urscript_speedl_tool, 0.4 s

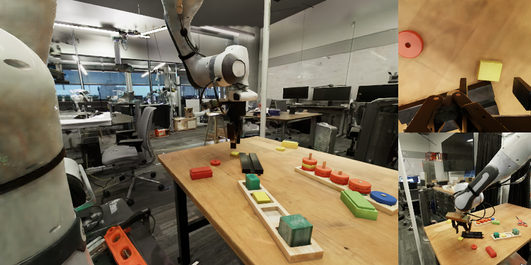R 137 186 615, 1 100 3, 45 -3 89, 56. Camera 237, -1 21 98, 100 3 0

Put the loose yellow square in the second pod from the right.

speedl(in_tool([0.004, 0.007, 0.040, 0.00, 0.00, 0.18]), a=5)
rq_move(78)
